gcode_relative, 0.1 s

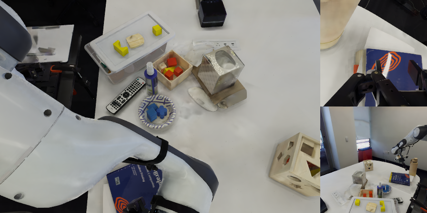R 402 -410 125, -61 20 -77, -27 86 44, 46. Camera 493 -391 783, 3 44 -90, 100 -8 -1

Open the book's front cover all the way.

G91 G1 X0.4 Y-1.0 Z-6.9 A-0.1 B-0.3 C0.0 S45.3
